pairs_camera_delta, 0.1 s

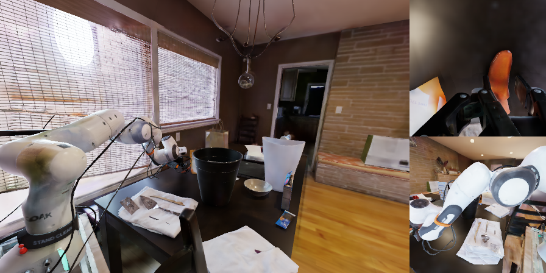R -161 266 1338, 30 75 59, -80 -14 58, 36. Camera 549, 3 -98 -20

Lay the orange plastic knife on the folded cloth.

position x=+1 y=+5 z=+4 rotation rx=+0.1 ry=+0.1 rz=-0.1 grip=-35
